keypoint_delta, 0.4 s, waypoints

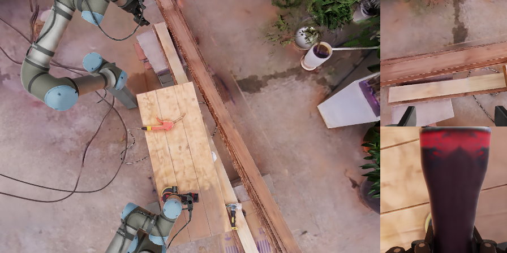R -79 1290 -179, 0 100 0, 2 0 -100, 42. L -220 1036 739, 45 88 12, 25 0 -97, 87. Camera 2148, 0 99 17, 100 0 0

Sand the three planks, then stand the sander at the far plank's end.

R519482505500501459498501539
